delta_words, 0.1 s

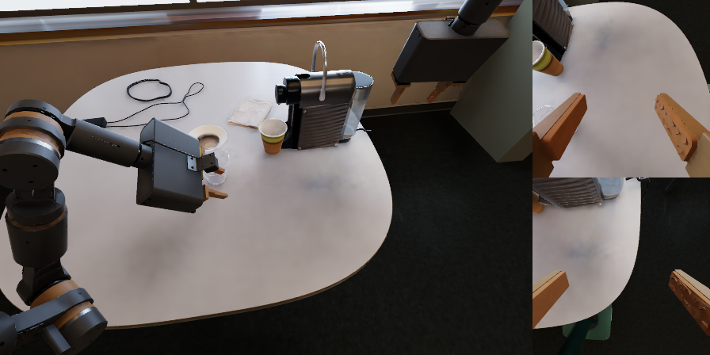R 311 300 474, -2 97 22, 100 0 7, 72. L -92 387 313, 63 73 27, 19 19 -96, 48. Base. Head 0 50. Camera 593, 0 77 64, 100 0 0

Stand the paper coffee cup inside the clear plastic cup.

R right 0 tipaway 0 L right 0 close 1 B510498502
